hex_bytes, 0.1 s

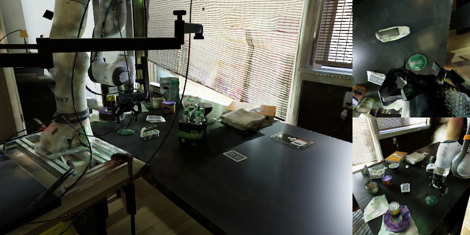R -249 476 1265, -4 100 8, -89 0 -47, 88. Camera 545, 0 33 94, 100 -1 0

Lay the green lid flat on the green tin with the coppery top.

81080784B800800800000
